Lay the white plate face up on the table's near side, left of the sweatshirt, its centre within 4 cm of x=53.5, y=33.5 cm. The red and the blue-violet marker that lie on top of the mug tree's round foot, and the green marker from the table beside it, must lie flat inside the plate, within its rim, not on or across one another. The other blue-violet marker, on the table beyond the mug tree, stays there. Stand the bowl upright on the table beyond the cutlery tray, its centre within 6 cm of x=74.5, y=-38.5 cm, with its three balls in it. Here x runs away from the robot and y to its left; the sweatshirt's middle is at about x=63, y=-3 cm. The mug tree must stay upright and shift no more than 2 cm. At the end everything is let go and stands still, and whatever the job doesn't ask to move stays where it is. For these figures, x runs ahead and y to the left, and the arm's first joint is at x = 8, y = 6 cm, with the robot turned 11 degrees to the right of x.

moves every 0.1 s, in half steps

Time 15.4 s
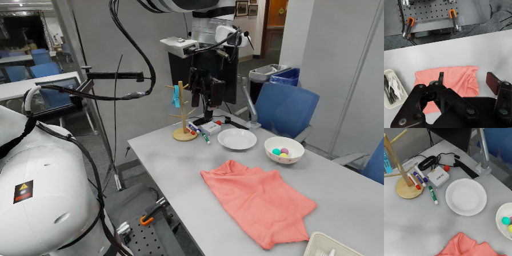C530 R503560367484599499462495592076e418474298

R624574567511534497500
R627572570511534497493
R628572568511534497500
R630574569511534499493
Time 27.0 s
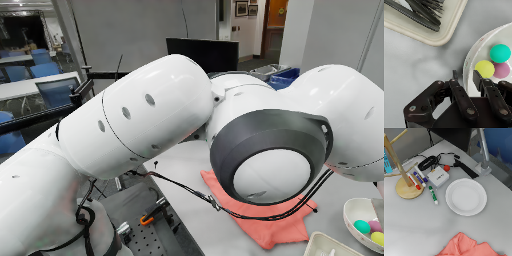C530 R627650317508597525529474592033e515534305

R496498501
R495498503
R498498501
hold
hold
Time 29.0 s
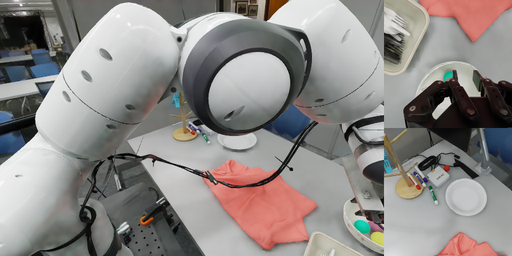C530 R613632344503594535519466592033e507514311

R420496626512484495500
R420494624512484495500
R422494625510484495500
R424494625511484493500
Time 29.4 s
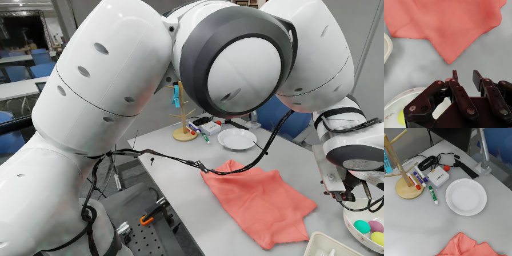C530 R602633364499591541512459591033e505511315

R426494628511484493500
R426494628511484493500
R426496626512484493500
R429496625512484493500
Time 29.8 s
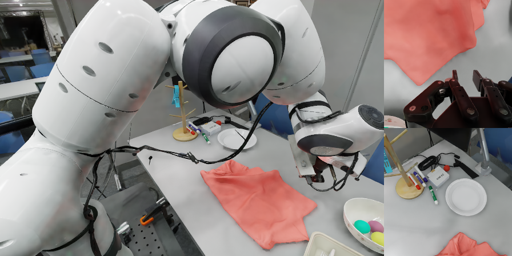C530 R592633385496588547504453588033e503509320

R431496623512484493500
R433496624511484493500
R436498627511486493500
R438502629512486493500
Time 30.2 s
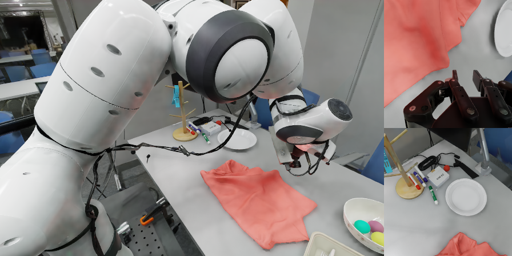C530 R581632405492585551497448585033e502510325

R439506632512486493500
R441508633512486493500
R447510632514486494496
R454512632514488494500
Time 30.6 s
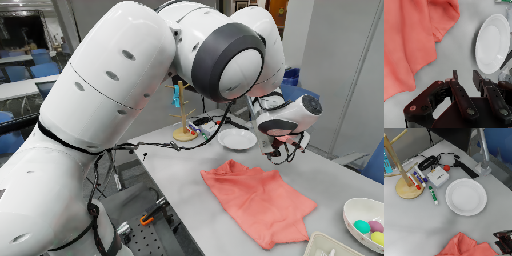C530 R570633424487583555489444582031e501512331

R464522627514490494500
R470532620512492493500
R481548605511494493500
R490560595511496493500
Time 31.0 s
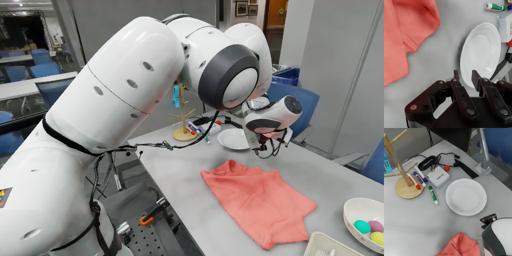C530 R563637439484581557485441579029e502517337

R501560573508500494500
R510556557506502494500
R518534539506502494500
R520516525504502493500
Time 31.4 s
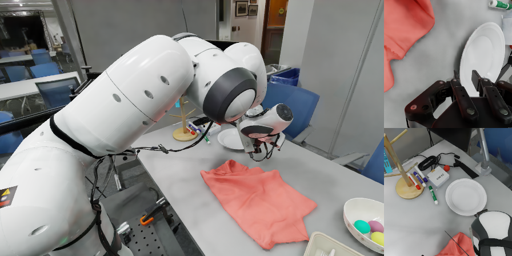C530 R560646447484579559484439578029e504526342

R520502517504502493500
R517496512504502495500
R514496510504502495500
R512498510502502494500
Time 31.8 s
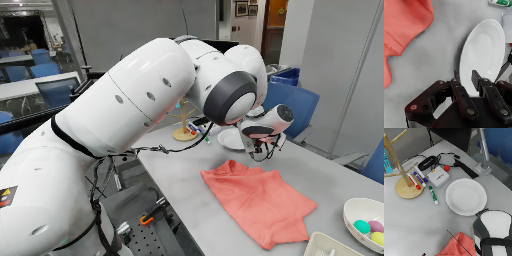C530 R561646448485579559484439578029e504527342

R508498509
R504500507
R501500504
R502502501
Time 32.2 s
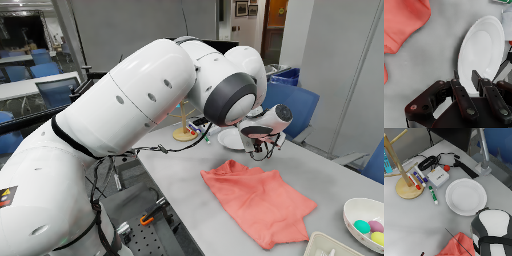C530 R562646449487579560484439577029e504528343

hold
hold
hold
hold
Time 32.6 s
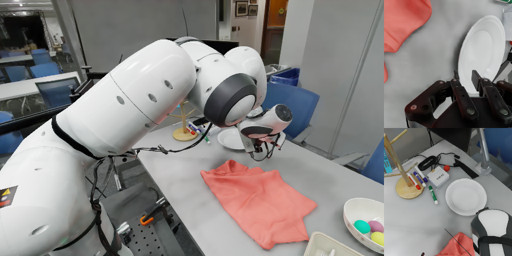C530 R563646449487579560483439577029e504528343

hold
R497516511
R491532522
R491532522
R491538529
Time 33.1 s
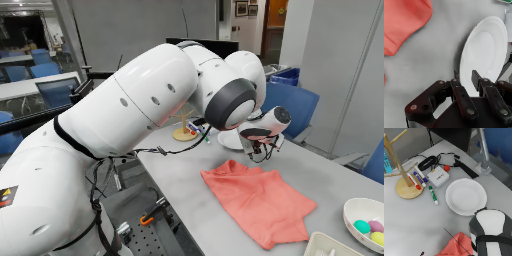C530 R562649450486579560483439577029e504530343

R495536532
R496534532
R498530529
R499526525
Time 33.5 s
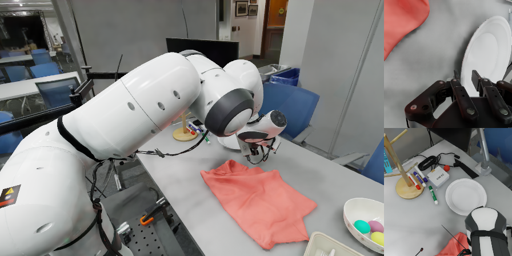C530 R560654454486579560483438577029e504536346

R500522521
R501520517
R501520517
R500520515
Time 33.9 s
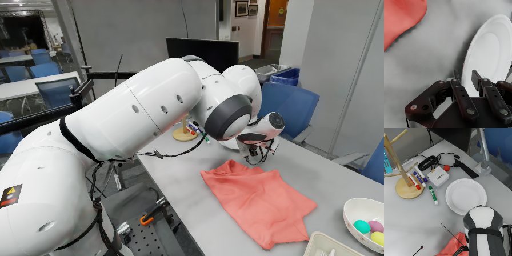C530 R560657456486578561482438576029e504539348

R500518515
R501512511
R502508507
R503504505
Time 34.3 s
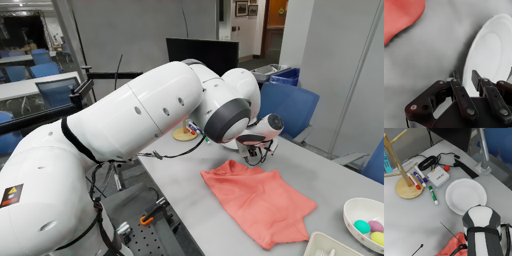C530 R560658458486578561482438576029e504541349

R501504502
R501504502496502501471
R500504500496502501471
R500504500498502501474
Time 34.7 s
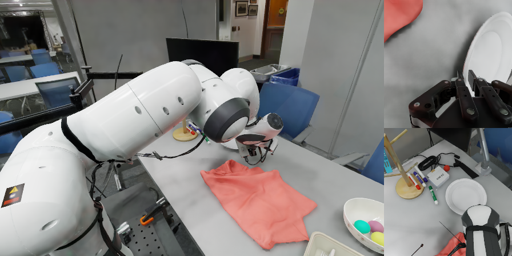C530 R560658458487579560483438577013e504541349

R498502499498500499484
R499502498500500500490
R497504495500500500490
R497504495500500500490
R497504495
R497504495
R497504495
R497504495
R497504495
R497504495
R497504495
R497504495
R497504495
R497502495
R497502495
R499502496
R495478494
R494454492
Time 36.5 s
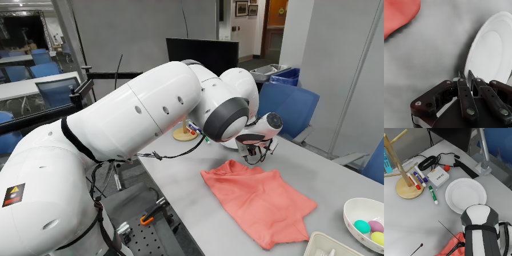C530 R560658458487579560483439577010e503540349

R492420491
R490388491
R480364490
R469352484501498504491
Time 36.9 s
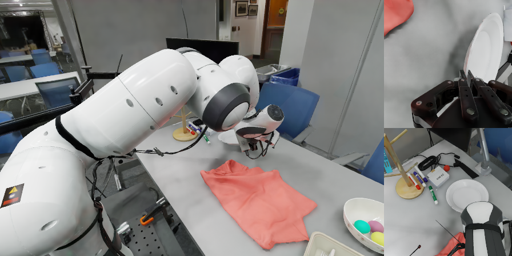C530 R561650458489579560482439577008e503534348

R433368467500494506493
R401386449500488506494
R368420431500484506494
R354444418501480504494
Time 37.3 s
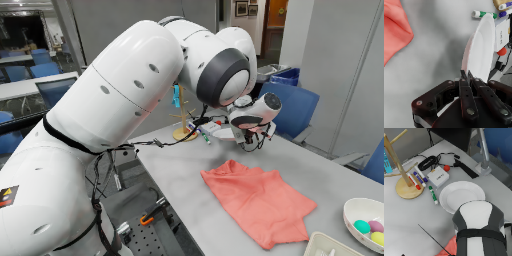C530 R550637451485579559481439577006e499517342

R349462412502478501494
R349468412502476499494
R353468414502476499494
R356466417503476497494
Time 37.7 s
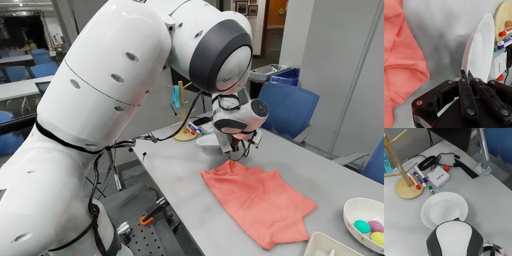C530 R528638438477579557474439575006e497507333

R359464420503476497495
R361464420504476495494
R363464423504478495494
R366466424504478495494
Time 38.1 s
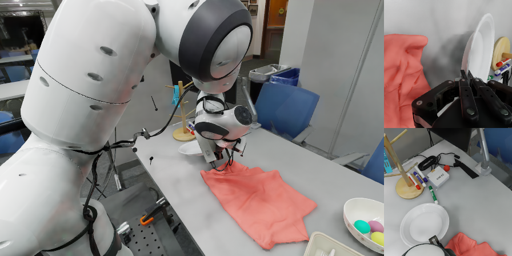C530 R507638426471579554468439572006e494500325

R374472426504478493495
R381480430504478493495
R409504447504482493495
R435526466506488494495
